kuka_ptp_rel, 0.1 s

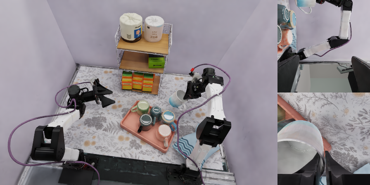R joints -7 114 114 -73 -27 -13, 413 -289 194, 33 41 -85, 25 -91 -34, 5. L joints 2 82 42 44 72 -96, 310 149 277, 36 -93 2, 3 3 100, 90. Camera -115 -27 968, 56 4 -83, 10 -99 3

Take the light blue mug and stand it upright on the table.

R: PTP_REL {A1 0.09, A2 0.12, A3 -2.89, A4 3.42, A5 3.04, A6 -1.53}
R: GRIP(0.0)
L: PTP_REL {A1 0.00, A2 0.01, A3 -0.05, A4 0.28, A5 0.16, A6 -0.40}
